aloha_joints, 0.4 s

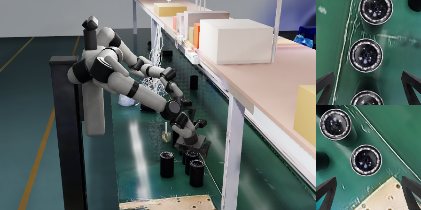R joints -28 96 -41 -103 42 11 -45, 399 -418 160, 31 36 -88, 77 -64 1, 89. L joints -42 21 -58 -110 19 66 -30, 412 -90 152, 10 -46 -88, -98 -19 -1, 89. Camera 78 -1743 863, 12 93 -34, 99 -13 0
[-0.734, 0.369, -1.018, -1.920, 0.330, 1.146, -0.532, 0.98, -0.481, 1.674, -0.715, -1.796, 0.738, 0.195, -0.784, 0.98]

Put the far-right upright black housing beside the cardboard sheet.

[-0.734, 0.369, -1.018, -1.920, 0.330, 1.146, -0.532, 1.00, -0.479, 1.669, -0.712, -1.788, 0.739, 0.190, -0.797, 1.00]
